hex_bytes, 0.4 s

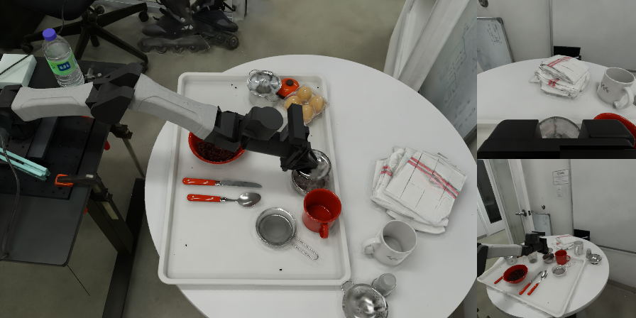R 183 917 548, 94 34 0, 0 0 -100, 13. Camera 1030, 0 85 52, 100 0 0

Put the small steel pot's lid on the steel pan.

73A86A5F27477DC854FFF
